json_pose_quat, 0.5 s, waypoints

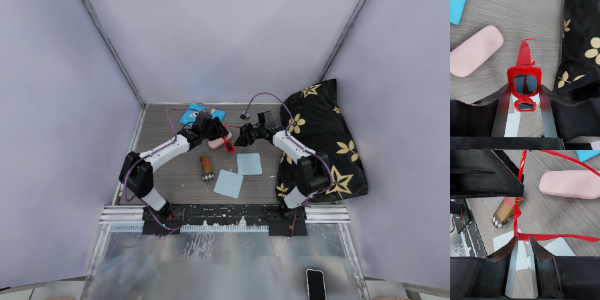R 321 -68 168, 21 84 -50, 74 -47 -48, 19. L 365 6 189, 67 -48 -57, -5 -79 61, 45. Camera -179 -15 954, 50 1 -87, 0 -100 -1
{"right": {"position": [0.321, -0.068, 0.168], "rotation": [0.410, -0.807, -0.313, -0.288], "gripper": 0.019}, "left": {"position": [0.365, 0.006, 0.189], "rotation": [0.309, 0.881, 0.095, 0.347], "gripper": 0.045}}

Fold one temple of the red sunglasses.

{"right": {"position": [0.315, -0.098, 0.090], "rotation": [0.419, -0.816, -0.293, -0.271], "gripper": 0.000}, "left": {"gripper": 0.030}}
